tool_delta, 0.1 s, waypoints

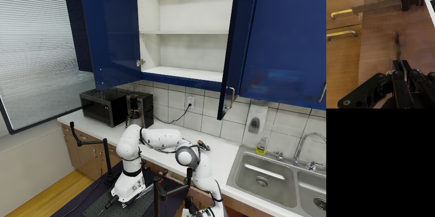R 157 1071 894, -31 11 94, 11 -98 15, 9. Camera 1138, 0 39 92, 100 0 0

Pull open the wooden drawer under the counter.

R529493474503501501491
